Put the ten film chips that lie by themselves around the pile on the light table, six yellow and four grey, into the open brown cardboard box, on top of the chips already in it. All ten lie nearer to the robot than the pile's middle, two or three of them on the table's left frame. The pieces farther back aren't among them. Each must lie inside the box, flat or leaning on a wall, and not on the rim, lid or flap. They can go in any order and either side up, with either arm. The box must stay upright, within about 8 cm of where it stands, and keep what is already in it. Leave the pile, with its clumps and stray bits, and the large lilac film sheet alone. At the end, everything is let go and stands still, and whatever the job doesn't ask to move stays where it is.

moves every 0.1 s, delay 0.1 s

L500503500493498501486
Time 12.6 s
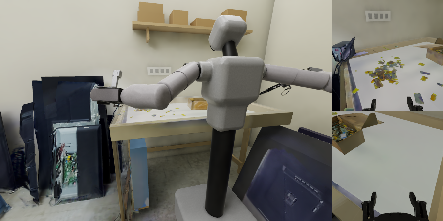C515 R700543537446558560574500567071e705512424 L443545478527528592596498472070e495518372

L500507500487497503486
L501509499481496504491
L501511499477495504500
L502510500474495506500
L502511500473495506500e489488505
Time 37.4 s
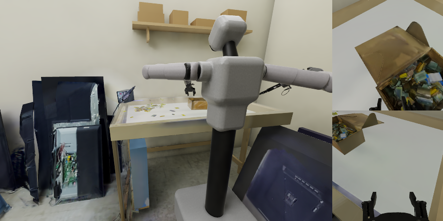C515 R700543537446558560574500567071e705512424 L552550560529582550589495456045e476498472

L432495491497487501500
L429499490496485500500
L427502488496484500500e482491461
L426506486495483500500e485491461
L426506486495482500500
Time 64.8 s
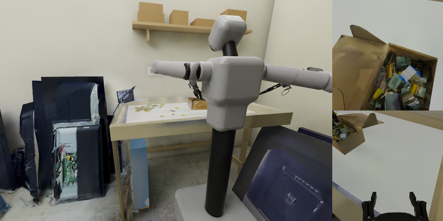C515 R700543537446558560574500567071e705512424 L582560562545587522545499411029e494492489

L516508506e516497509
L506502501e505494503
L498498502
L500498502
hold
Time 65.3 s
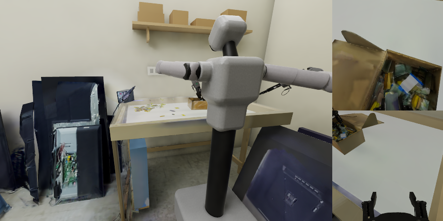C515 R700543537446558560574500567071e705512424 L586562563544587521544499410029e499492493

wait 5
L500500500500500500516
L500500500500500500516
L489494493500501499513
L479489487
L464485481500502499500
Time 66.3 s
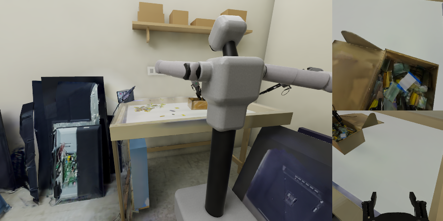C515 R700543537446558560574500567071e705512424 L582560561546587521543499410043e494491488

L457484475e463482468
L448485472501501499500e459484459
L445487467
L442493463
L442496461500499499500
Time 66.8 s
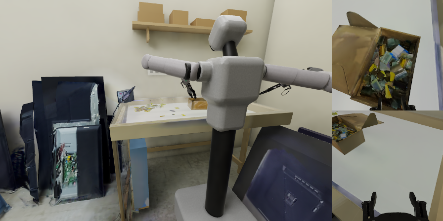C515 R700543537446558560574500567071e705512424 L557554545547586519540499408043e476486468

L441501458499498499500
L441505457499496500500
L443509456499495501500
L444510455499495501500
L446512454499494502500
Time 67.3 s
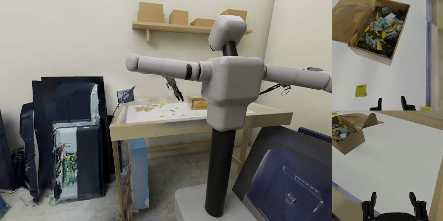C515 R700543537446558560574500567071e705512424 L526557522545587520544498410043e464491435

L448513454499493502500
L453513454498493502500
L454513455498493503500
L460511459498493504500
L464510463498493503500
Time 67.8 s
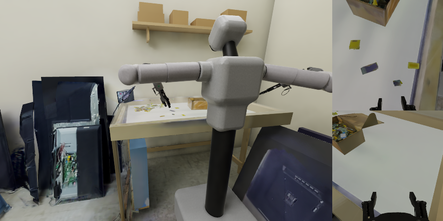C515 R700543537446558560574500567071e705512424 L501564499535591522554499416043e467503405

L472508469499495503500
L477507475499495503500e514496472
L489504486e507491486
L496503493
hold
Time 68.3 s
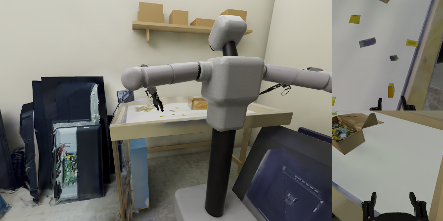C515 R700543537446558560574500567071e705512424 L491567489531593522559500419043e472505392

hold
hold
L502508502500500500493
L505516504500500500493
L507521503499501499495
L508522503
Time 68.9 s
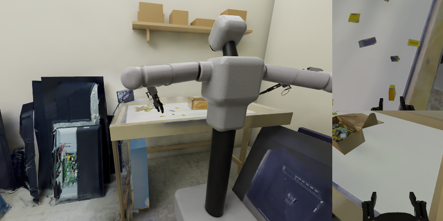C515 R700543537446558560574500567070e705512424 L493572491531592523559500419037e472504393

L506519502e495490508
L505515501e495490507
L502511500
L502507500
L501504500
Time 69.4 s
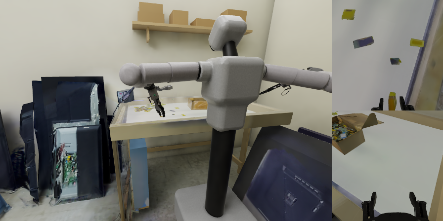C515 R700543537446558560574500567070e705512424 L495578492531592523559500419036e470502396

L501502499
L501502499
L500502499
L500502498
L500502498
L500502498
L500502498
L500502498
L500502498
L500502498
L500502498
L500502498
L500503498499500500494
L500503498499500500494
L500503498499499500488
L500503498499499500488
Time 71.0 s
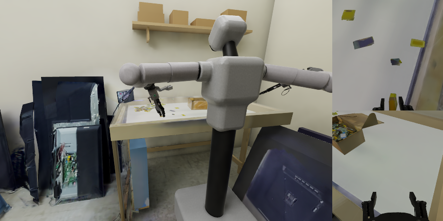C515 R700543537446558560574500567070e705512424 L495578493531592523559500419028e470502397

L501501498499500500488
L501499497499500500488
L501499498499500500490
L501499499500500500491
L500499500500500500494
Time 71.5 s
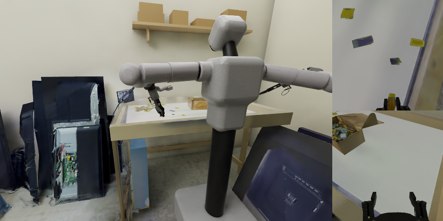C515 R700543537446558560574500567070e705512424 L495578492531593522559500419018e470502397

L500499500500500500494
L506490506500501499483
L512482512500502498490
L521476524502505498490
L528475530502507498490
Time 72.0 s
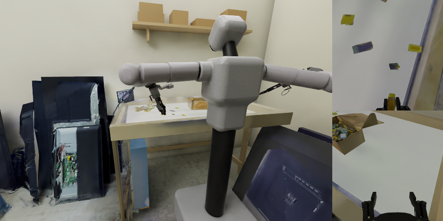C515 R700543537446558560574500567070e705512424 L500573496534592520557497418018e467501404

L536475535501508498490
L542474539501508498490
L548475542502509498490
L551476543502509498490
L554478543502508498490
